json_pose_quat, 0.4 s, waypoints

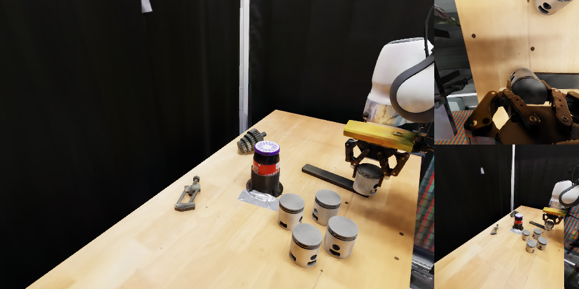R 435 -73 52, -3 1 -100, 100 -9 -3, 58. Camera 412 612 475, 53 -69 -48, -80 -60 -3
{"arm": {"position": [0.435, -0.073, 0.052], "rotation": [0.013, -0.740, -0.673, 0.008], "gripper": 0.058}}

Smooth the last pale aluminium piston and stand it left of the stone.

{"arm": {"position": [0.440, -0.020, 0.077], "rotation": [0.002, -0.742, -0.670, 0.000], "gripper": 0.017}}
